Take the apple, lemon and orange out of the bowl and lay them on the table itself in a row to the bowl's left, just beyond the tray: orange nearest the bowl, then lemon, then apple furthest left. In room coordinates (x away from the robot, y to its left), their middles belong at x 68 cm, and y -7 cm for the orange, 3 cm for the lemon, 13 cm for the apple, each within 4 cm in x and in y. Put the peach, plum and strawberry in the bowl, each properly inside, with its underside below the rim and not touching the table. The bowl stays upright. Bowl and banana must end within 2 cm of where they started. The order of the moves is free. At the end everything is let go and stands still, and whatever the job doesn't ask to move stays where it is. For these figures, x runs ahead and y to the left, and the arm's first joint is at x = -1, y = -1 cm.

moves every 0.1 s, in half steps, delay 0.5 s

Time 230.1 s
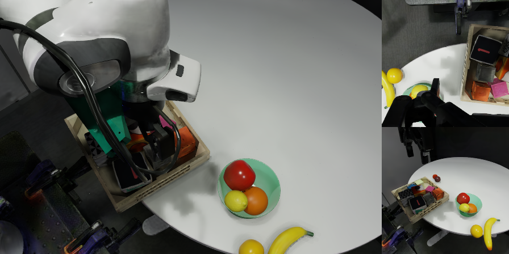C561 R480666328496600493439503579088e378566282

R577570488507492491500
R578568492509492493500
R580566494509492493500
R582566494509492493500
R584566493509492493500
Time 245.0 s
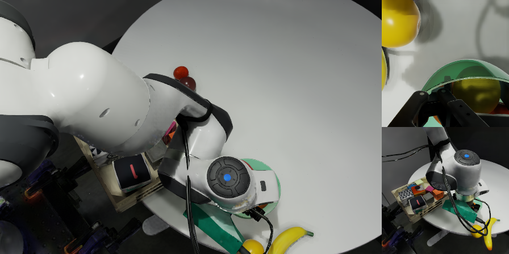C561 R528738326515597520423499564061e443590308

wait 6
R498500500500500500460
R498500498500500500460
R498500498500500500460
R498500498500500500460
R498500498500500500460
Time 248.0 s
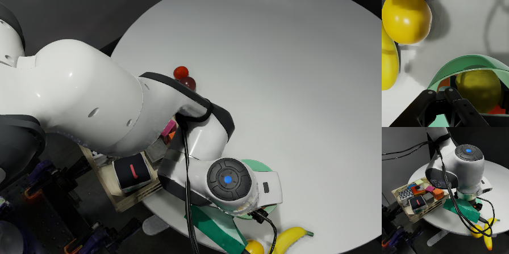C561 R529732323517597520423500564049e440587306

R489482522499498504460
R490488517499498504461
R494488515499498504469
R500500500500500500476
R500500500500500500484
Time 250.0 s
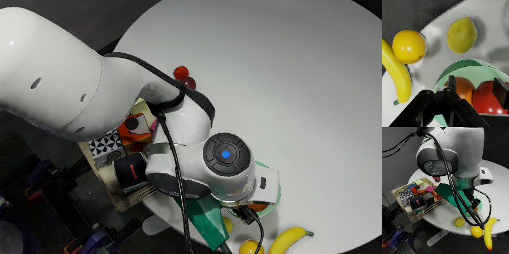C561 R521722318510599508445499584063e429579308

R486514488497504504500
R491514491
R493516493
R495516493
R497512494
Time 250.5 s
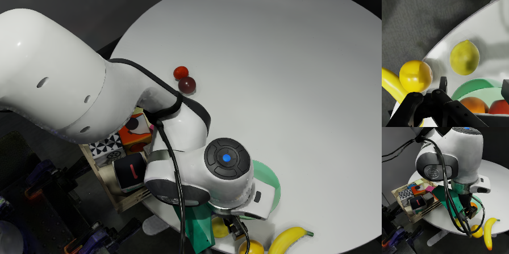C561 R517726313506600503456499590072e430580310

R501508496
R504502498
hold
R504500499
R504500499
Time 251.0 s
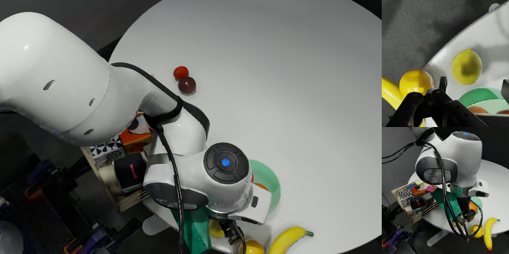C561 R516729312504600502457500590072e431581311

hold
hold
hold
R499500504
R499500504
hold
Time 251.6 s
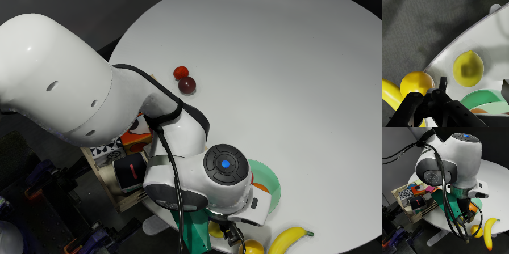C561 R516729311504600502457500590072e432581311

hold
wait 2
R492520501503504494500
R484538502504506487500
R490558501505506489500
R500570500503502494500
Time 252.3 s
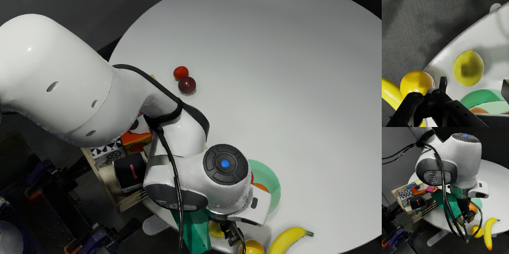C561 R516729311504600502457500590072e432582310

R512568498
R518566500
R522556501
R523548503
R521532503
R519520504
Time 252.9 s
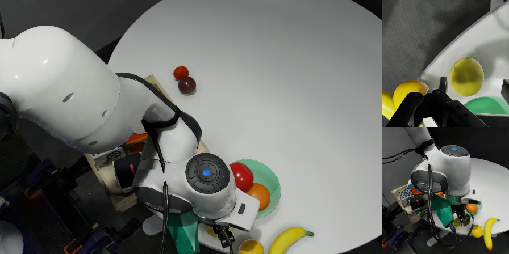C561 R514738312510599504462500593072e436585310

R517510504
R517504504
R514502502502494498487
R512502502502494498487
R510504501500496500491
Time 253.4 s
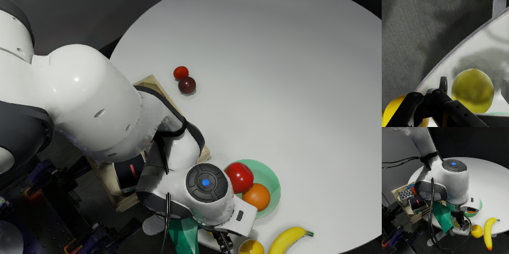C561 R515746312510599504462500593072e442590310

R508504501
R504504501
hold
hold
R496498501
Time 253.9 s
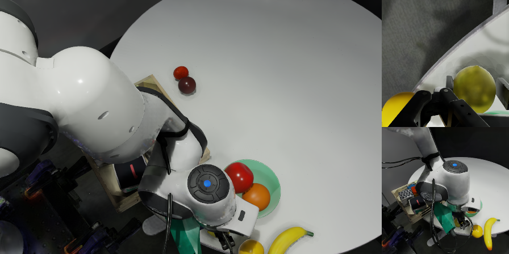C561 R516746312511599505461500592058e443591310

R496496501
R496496501
R496496501500500500460
R498496500500500500460
R498496500500500500460
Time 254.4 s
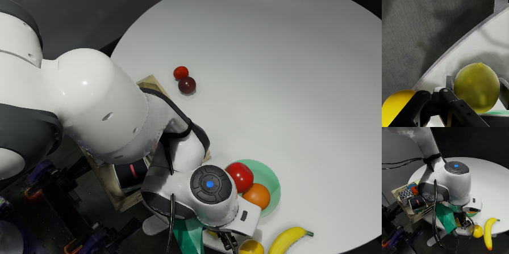C561 R517746312511599505460500592059e444591310

R496498499500500500460
R496498499502500500460
R496498499502502500460
R496498499502500500460
R496498501
R496498501
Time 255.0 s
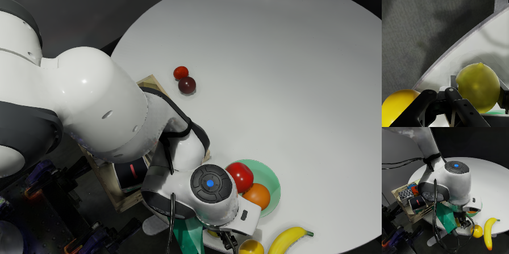C561 R517746312511599504460500592048e443591311

R496498501
R496498501
R494480499
R494462499
R492438499
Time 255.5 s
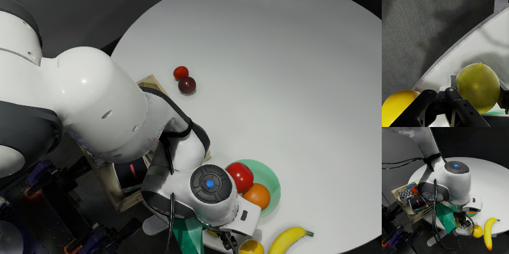C561 R517746312511599505460500592048e443591311

R490422497
R487416494
R483416496
R482426498
R482434500
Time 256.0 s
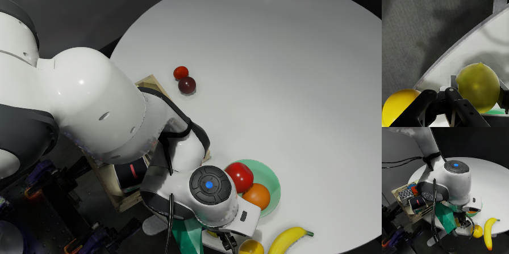C561 R517744312511599506460499592048e441589310

R485450506494502503490
R488460514494504503490
R491476511494504501490
R495486507
R496494501
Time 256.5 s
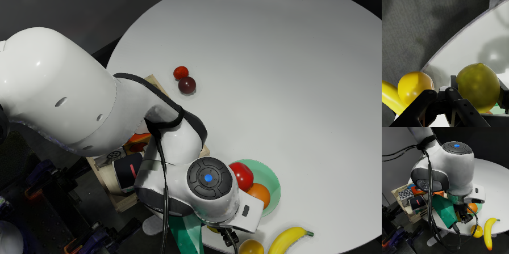C561 R516730312511599507459498591048e433581308

R499496496
R501496494
R503496496
R502496498
hold
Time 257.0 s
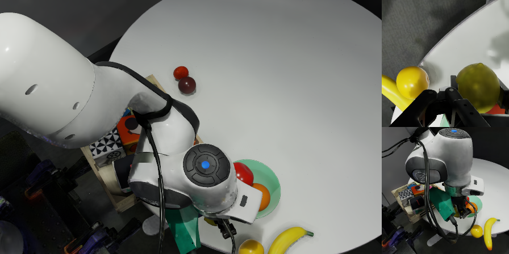C561 R514725314511599507460498591048e428578308

hold
hold
hold
hold
hold
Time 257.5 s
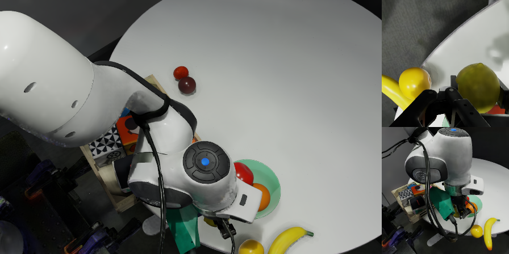C561 R514725313511599505460500592048e427578308

hold
R499484510
R499468522
R496458547
R495456569
R491462586
R491472590
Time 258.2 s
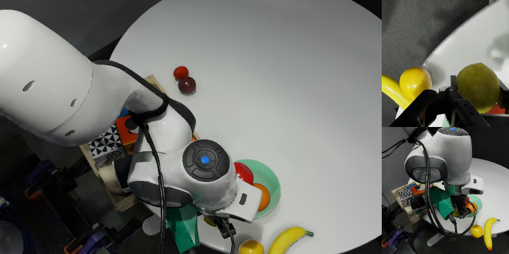C561 R514725313511599504461500592048e426577309

R493480592
R497486589
R501490589
R505492590
R508494592
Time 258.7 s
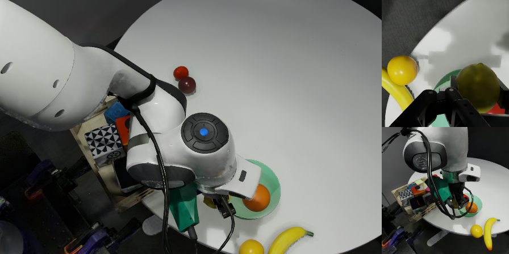C561 R513717326511599505460500592048e422575310

R508496596
R508500598
R511504599
R511508601
R513510601
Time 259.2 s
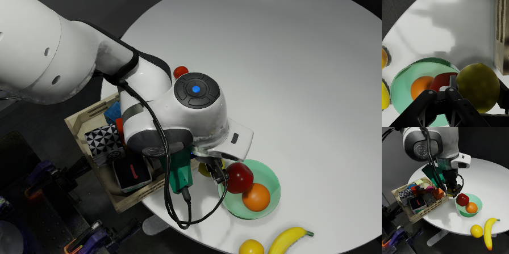C561 R510714342512599505460500592048e419575313

R513510603
R513512603
R513512605499500504490
R511512605
R512512607
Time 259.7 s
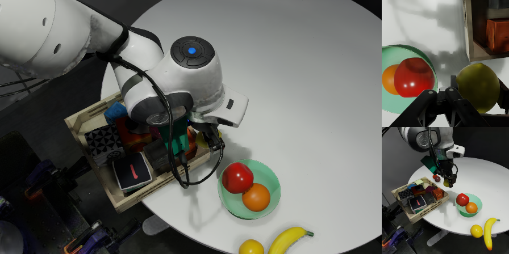C561 R509712359512599506461500592048e418576318

R512514607
R512522607
R512528607
R513542605
R513554603
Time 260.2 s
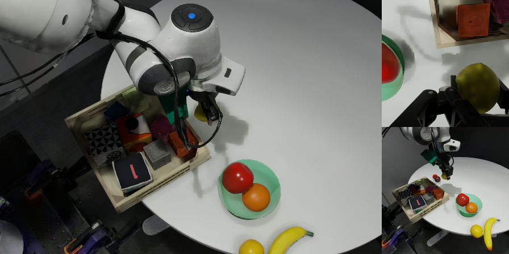C561 R508711375511599506461499592048e418578323

R514570597
R516584591
R516596581
R517604572
R520608564498502502490
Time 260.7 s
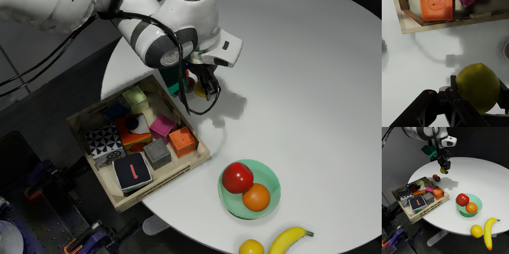C561 R507711394511599506461499592048e420584332

R519608558
R518586548
R517580542
R515572536
R512566533506502501490
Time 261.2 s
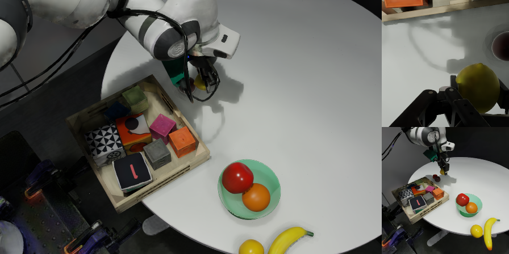C561 R508724404510599503460501592048e424593341

R510564531506502501490
R508560529506502503490
R507554527506502503490
R507550527508502503490
R507544525508502503490
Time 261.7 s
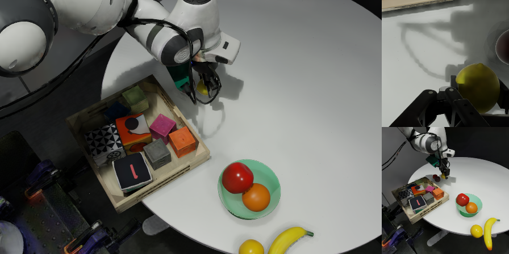C561 R510734408511599501461503592048e428601346

R505544524508502503490
R505544524508502503490
R505546524508502503490
R503542524508502503490
R503538524509502505490
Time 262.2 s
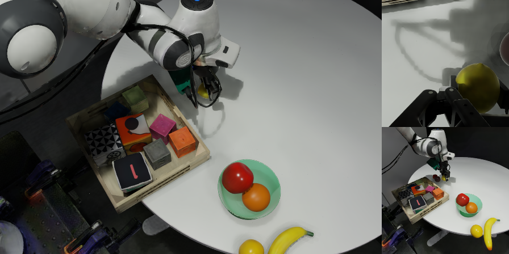C561 R511739408511599501460504592048e429605348

R503534522507502505490
R503530522507502505490
R501530520507502505490
R499530520507502505517
R500526516506502503517
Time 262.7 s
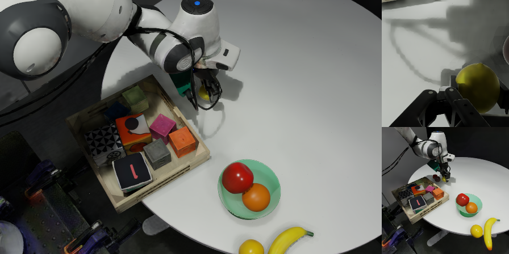C561 R511742409511599501460504592048e430607349

R503518512504500501517
R503510508502498500510
R502502504
hold
R498496500
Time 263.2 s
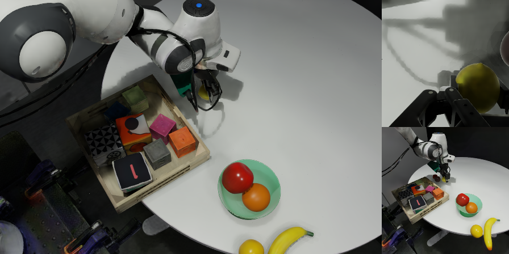C561 R511744411510599503462501592055e432609349

R498496498
R498496496
R498496496
R498496496
R498496496
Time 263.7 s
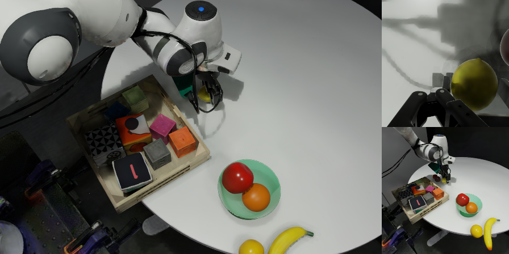C561 R512746412510599504461500592065e433611350

R498496496
R498496496
R498496496
R498496496
R498496496
R496498497
R496498497
R495500495
R496500497
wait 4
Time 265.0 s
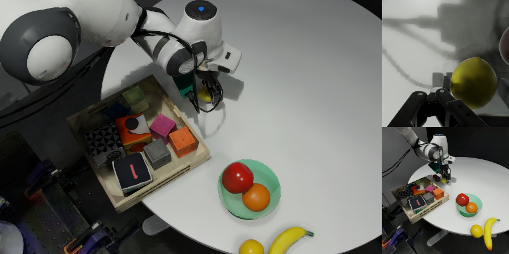C561 R512746412510599504461500592065e432611350

hold
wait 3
R502480498500500500506
R499458496500500500506
R494432497500500500505
R485412496
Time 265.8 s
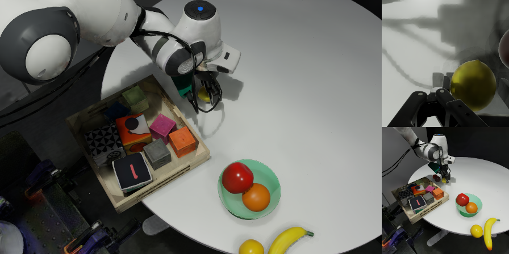C561 R511746412510599504461500592065e432609349

R477418497495482505500
R471432496491466507500
R471452498489452507500
R470466502489446507500
R469478510489444507500
R470482514491442507500
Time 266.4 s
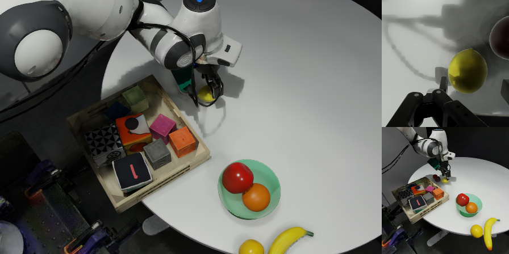C561 R511735413510599506460499592071e430605348

R472486516491442507500
R474488519491442507500
R476490521491444507500
R479492525491444507500
R481496527489444507500
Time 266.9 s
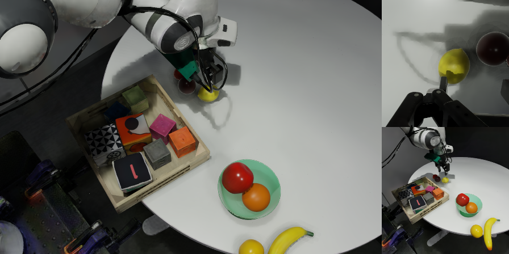C561 R506728415507600504436501577071e428600345

R485498528489442507500
R488502530491442507500
R490508532491444507500
R492514531491444507500
R494518533491444507500
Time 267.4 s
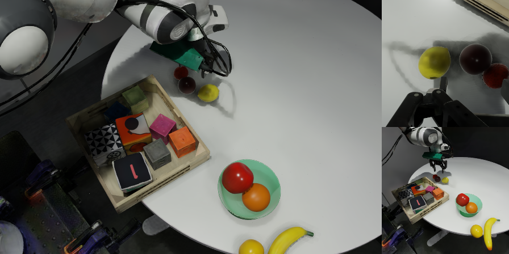C561 R497727419502600501411501546071e428599344

R503516526493460505500
R507518523494472503500
R508520519494480503500
R508520519496484502500
R510518517496486502500
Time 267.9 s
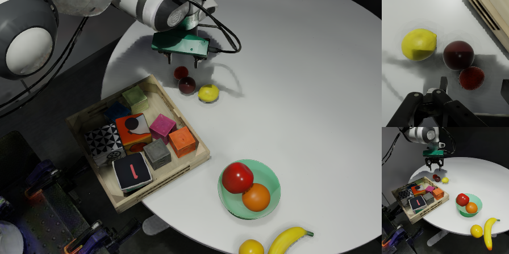C561 R490726424498600496401499510071e428600345

R514520512496492501500
R517522508496496501500
R519526506
R519526508
R521520507
